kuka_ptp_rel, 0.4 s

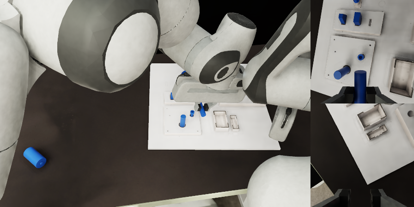R joints -37 -4 19 -164 3 160 -32, 337 -363 128, -1 0 -100, 83 -55 0, 24. L joints -45 36 -2 -105 12 132 -14, 436 -186 95, 1 19 -98, 6 -98 -19, 13. Camera -107 5 716, 68 -7 -73, -10 -99 0

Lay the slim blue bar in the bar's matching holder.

R: PTP_REL {A1 -6.26, A2 0.58, A3 -8.59, A4 0.72, A5 -2.29, A6 -0.14, A7 -12.65}
R: GRIP(24.0)
L: PTP_REL {A1 -4.81, A2 12.58, A3 -1.57, A4 20.39, A5 1.39, A6 -9.63, A7 1.79}
L: GRIP(0.0)
